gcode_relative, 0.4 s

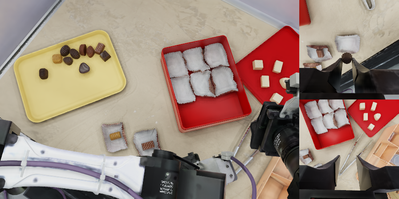R 361 -159 206, 61 32 -73, 46 -89 0, 40. L 164 -57 96, 21 -21 -95, -66 -75 3, 25. Camera 153 -2 751, 22 14 -96, 53 -85 0

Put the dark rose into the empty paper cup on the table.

T1 G91 G1 X0.0 Y0.0 Z0.0 A0.0 B0.0 C0.0 S40.3
T2 G91 G1 X-1.3 Y-3.2 Z-11.3 A0.0 B-0.3 C0.2 S19.0
